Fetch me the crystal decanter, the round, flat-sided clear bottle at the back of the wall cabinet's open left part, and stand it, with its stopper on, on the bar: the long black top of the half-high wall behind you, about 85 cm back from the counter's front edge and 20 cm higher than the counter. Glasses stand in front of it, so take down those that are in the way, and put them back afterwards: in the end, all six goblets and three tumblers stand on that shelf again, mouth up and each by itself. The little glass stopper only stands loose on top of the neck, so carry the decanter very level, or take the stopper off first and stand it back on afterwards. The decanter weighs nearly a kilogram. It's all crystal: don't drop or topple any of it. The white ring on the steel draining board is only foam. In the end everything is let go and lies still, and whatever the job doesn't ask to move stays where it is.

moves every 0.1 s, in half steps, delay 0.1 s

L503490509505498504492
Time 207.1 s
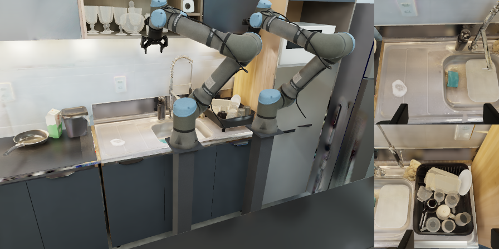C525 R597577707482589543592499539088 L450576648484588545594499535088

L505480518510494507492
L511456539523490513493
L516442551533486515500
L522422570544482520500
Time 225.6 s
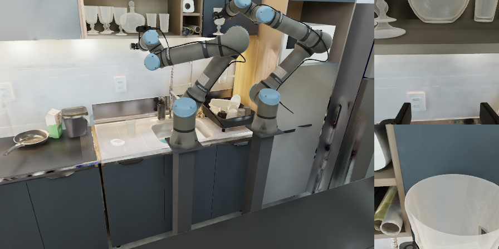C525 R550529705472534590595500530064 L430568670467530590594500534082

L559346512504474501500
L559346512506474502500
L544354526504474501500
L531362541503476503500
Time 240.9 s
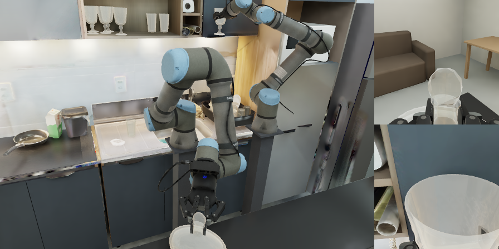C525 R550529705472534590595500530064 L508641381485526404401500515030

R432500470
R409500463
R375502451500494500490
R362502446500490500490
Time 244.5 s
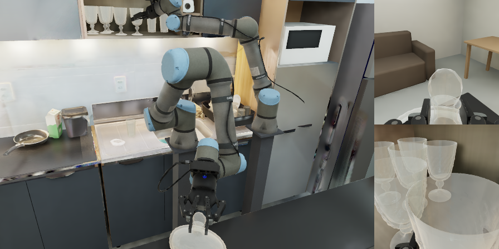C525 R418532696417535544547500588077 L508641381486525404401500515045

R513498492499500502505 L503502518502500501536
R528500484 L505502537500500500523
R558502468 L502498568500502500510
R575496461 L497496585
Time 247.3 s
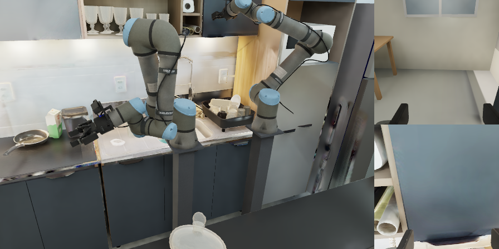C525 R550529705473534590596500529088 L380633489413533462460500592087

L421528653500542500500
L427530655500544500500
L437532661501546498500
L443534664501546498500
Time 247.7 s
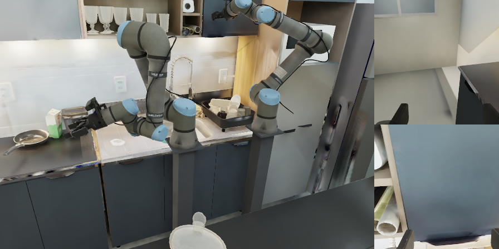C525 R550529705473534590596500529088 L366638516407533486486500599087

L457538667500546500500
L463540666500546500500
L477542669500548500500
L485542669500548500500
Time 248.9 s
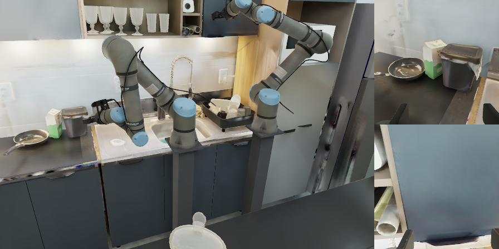C525 R550529705473534590596500529088 L364661606431534565569500573087

L584544648500552500500
L593544644500550500500
L603542633500550500500
L613542629500548500500
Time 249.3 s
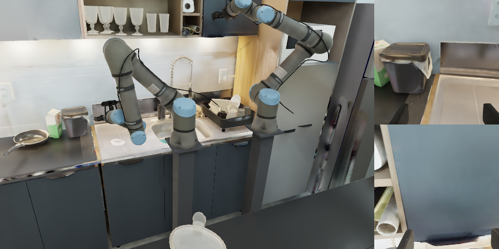C525 R550529705473534590596500529088 L379669632455534583588501548087

L614548617500546500500
L613556608500542500500
L592586587501532498500
L572610573500526500500
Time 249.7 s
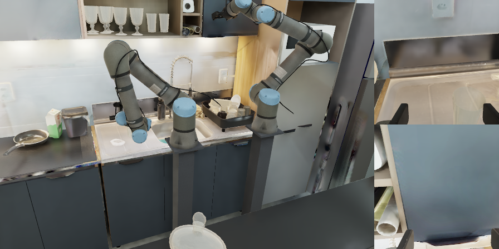C525 R550529705473534590596500529088 L399678653479534592598501522087

L541626549500514500500
L527622536500510500500
L511594518
L505570512
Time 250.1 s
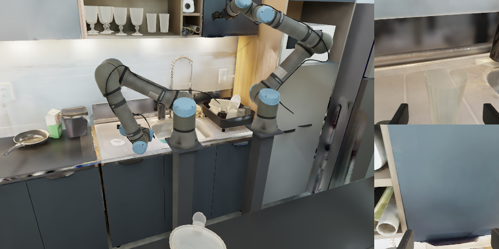C525 R550529705473534590596500529088 L406699662488534593599500513087

L501532504
L501516503
hold
hold
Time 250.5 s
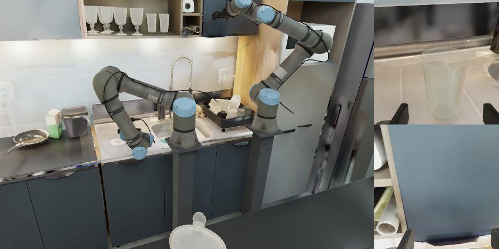C525 R550529705473534590596500529088 L406706663489534593599500512087

L500504515
L497508529
L496514545
L495516551
L494518555
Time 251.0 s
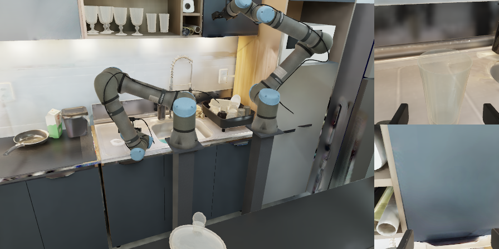C525 R550529705473534590596500529088 L406707668489534593599500512087

L494516555
L496516547
L496514541
L497508522
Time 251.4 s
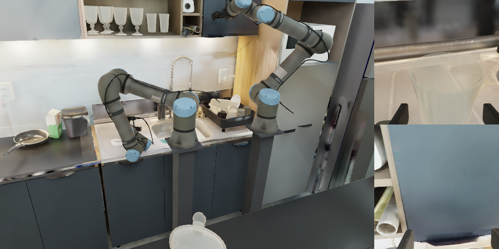C525 R550529705473534590596500529088 L405710677489534593599500512087

L499502510
hold
hold
hold
L500500500500500500460
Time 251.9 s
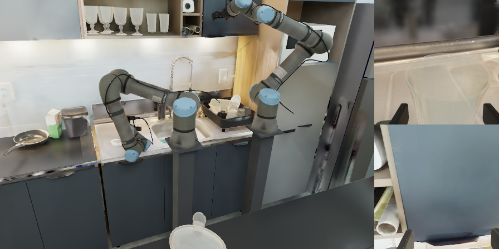C525 R550529705473534590596500529088 L405711679489534593599500512087

L500500500500500500460
L500500500500500500460
L500500500500500500460
L500500500500500500460
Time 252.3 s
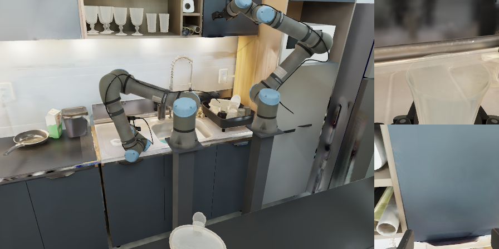C525 R550529705473534590596500529088 L405711679489534593599500512063

L500500500500500500460
L500500500500500500460
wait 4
L500484500
L500466500
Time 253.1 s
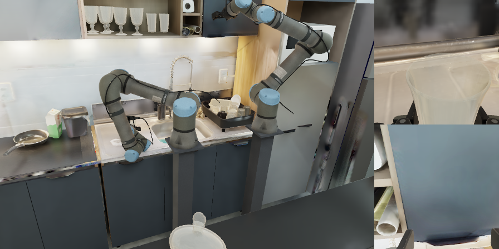C525 R550529705473534590596500529088 L405711679489534593599500512063

L500428500
L498402499
L501368496
L502352492
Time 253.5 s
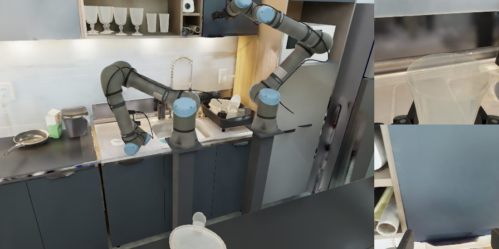C525 R550529705473534590596500529088 L405697679489534593599500512063

L508340488
L511340485502502501490
L517340480
L520342477
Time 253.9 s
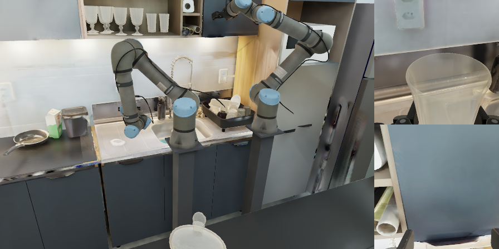C525 R550529705473534590596500529088 L406669677489534593599500511063

L526342477
L527342479499496502490
L533342481499492502490
L534344483500486500490
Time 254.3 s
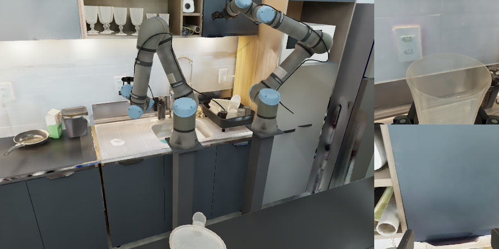C525 R550529705473534590596500529088 L411641673488534593599500512063

L540346487500482500490
L543346490500478500490
L548348494500476500490
L551348497500472500490
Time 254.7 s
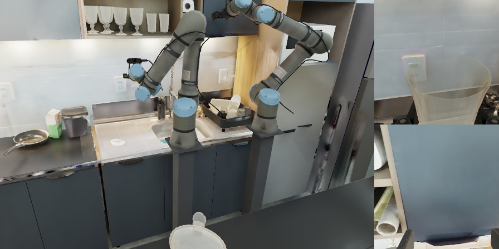C525 R550529705473534590596500529088 L418613671478534591597500524063

L554348500500468500490
L556350501500466500490
L558354503500464500490
L559358506500462500490
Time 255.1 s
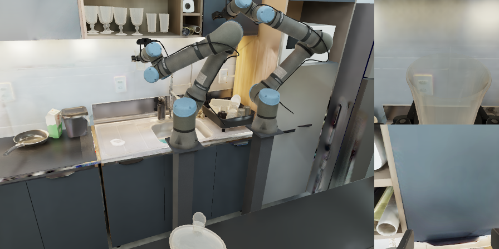C525 R550529705473534590596500529088 L428586670460534585590500543063

L556372507500462500490
L553384506502464501490
L548396507502466501490
L550400509499466502490
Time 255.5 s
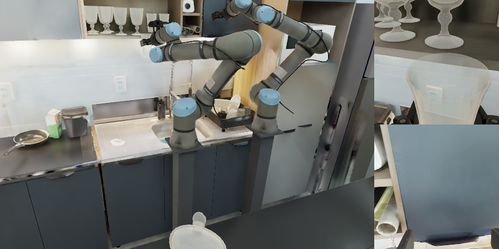C525 R550529705473534590596500529088 L438564671441534573578500563063

L546404514500466500490
L547404519500466500490
L531414543500470500490
L519424567500474500490
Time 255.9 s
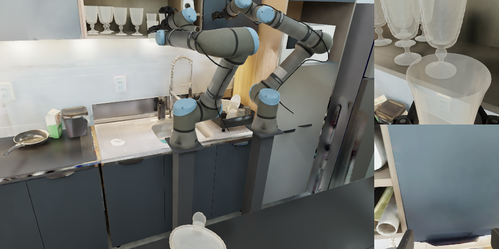C525 R550529705473534590596500529088 L446546674427534559563500578063

L488456605500484500490
L470476625500492500490
L454496626
L455496612
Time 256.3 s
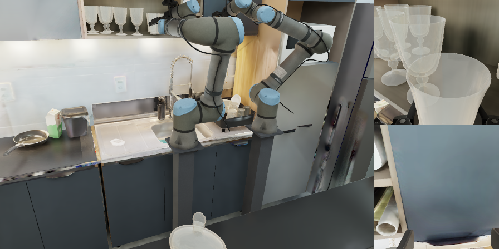C525 R550529705473534590596500529088 L444538692421534552555501584063

L466508577
L473514552
L487520521
L493518510
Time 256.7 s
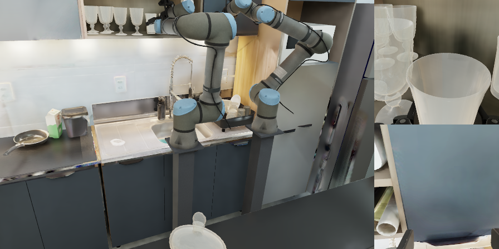C525 R550529705473534590596500529088 L438540706421534551555501584063

L500514500
L499506502
hold
hold
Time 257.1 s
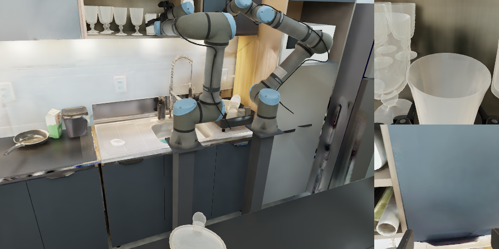C525 R550529705473534590596500529088 L437542706421534552555500584063

hold
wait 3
L500502500500500500525
L500502500500500500525
L500500500500500500525
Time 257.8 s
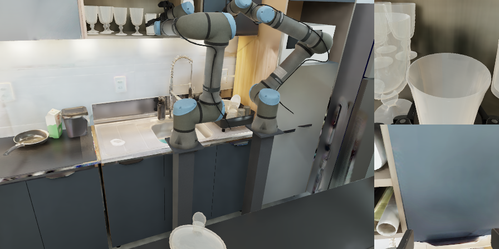C525 R550529705473534590596500529088 L437542706421534552555500584066

L500498500500500500519
L515500492500500500505
L529502482
L558502462
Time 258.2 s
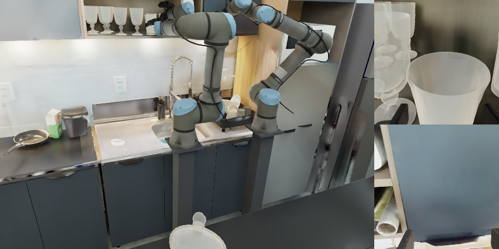C525 R550529705473534590596500529088 L439542706421534551555501584088

L574500450
L602498433
L618498424
L619498422
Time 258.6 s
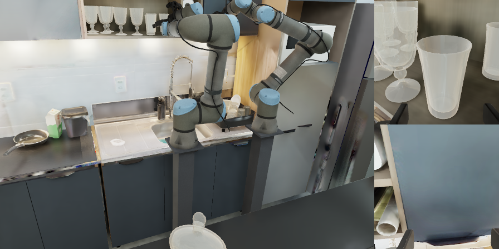C525 R550529705473534590596500529088 L453542696421534551555501584088

L607498431
L576498450
L555498465
L524498482
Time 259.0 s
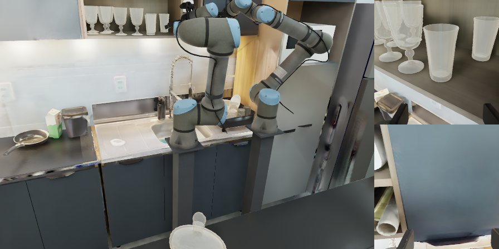C525 R550529705473534590596500529088 L470542685421534551555501584088

L511500493
hold
hold
hold
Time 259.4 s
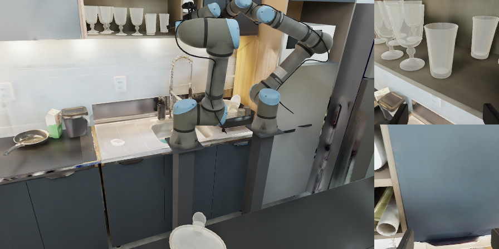C525 R550529705473534590596500529088 L473542683421534552555500584088

hold
hold
hold
hold
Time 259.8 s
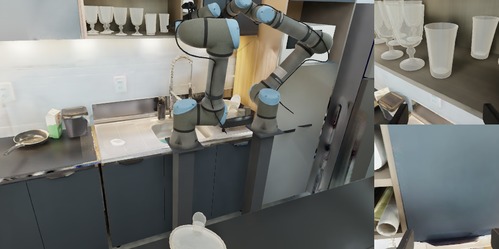C525 R550529705473534590596500529088 L473542683421534552555500584088

hold
hold
hold
hold
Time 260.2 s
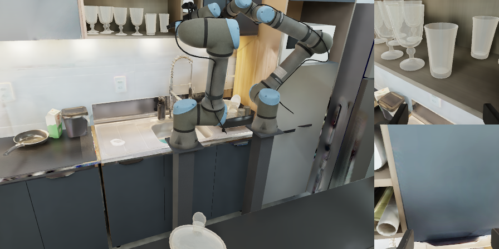C525 R550529705473534590596500529088 L473542683421534552555500584088

hold
hold
hold
hold
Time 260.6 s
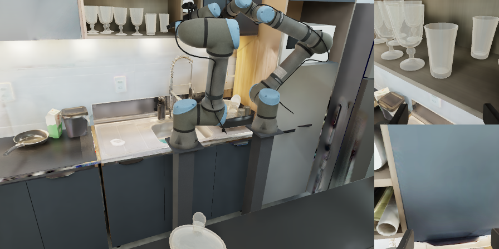C525 R550529705473534590596500529088 L473542683421534552555500584088

done
